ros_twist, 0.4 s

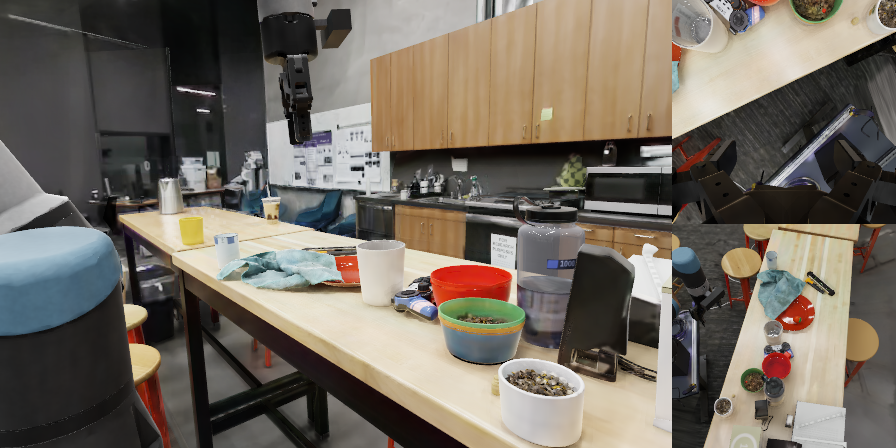R 332 1 326, 4 -3 -100, -65 -76 -1, 85. Camera -105 -403 291, 77 61 -15, 62 -79 -5

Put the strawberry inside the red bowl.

twist: {linear: {x: 0.123, y: 0.001, z: -0.005}, angular: {x: 0.01, y: 0.01, z: 0.02}}
gripper: {position: 0.085}
